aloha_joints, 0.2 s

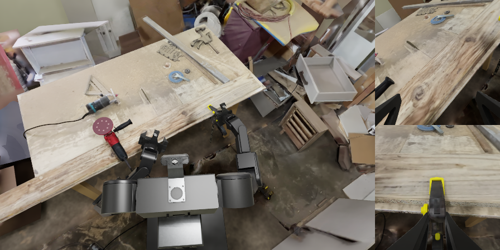R joints -20 22 5 -75 -26 29 34, 558 -248 51, 77 41 -48, 47 -88 0, 20. L joints 7 -25 -43 128 -8 26 -65, 373 120 157, 89 -11 -45, -26 -92 -29, 96. Camera -172 -40 1214, 49 -1 -87, -7 -100 -2
[0.126, -0.444, -0.746, 2.233, -0.144, 0.457, -1.139, 0.96, -0.357, 0.388, 0.085, -1.304, -0.445, 0.514, 0.600, 0.20]

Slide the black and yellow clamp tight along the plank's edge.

[0.071, -0.435, -0.689, 2.262, -0.193, 0.530, -1.188, 0.97, -0.392, 0.421, 0.069, -1.254, -0.451, 0.537, 0.576, 0.00]
